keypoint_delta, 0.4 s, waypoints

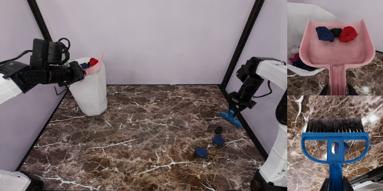R 410 527 476, -20 97 -14, 60 1 -80, 17. L -265 336 533, 17 52 84, 92 -39 5, 23. Camera 676, -1 65 76, 100 1 0

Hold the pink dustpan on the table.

R501501500511500487492500512 L473464515516474503574473501
